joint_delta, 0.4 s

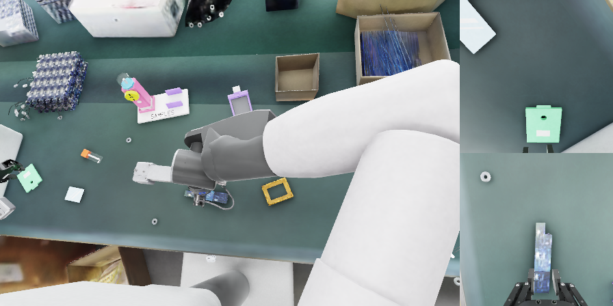R joints 95 24 -123 -114 94 46 -11, 282 0 64, 3 21 -98, 99 -15 0, 24. L joints -29 93 60 -83 43 -32 -34, 328 611 65, 24 20 -95, -71 70 -4, 25. Camera 152 -204 737, 33 19 -92, 6 -98 -18

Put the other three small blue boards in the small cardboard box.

L500500500504511504497501
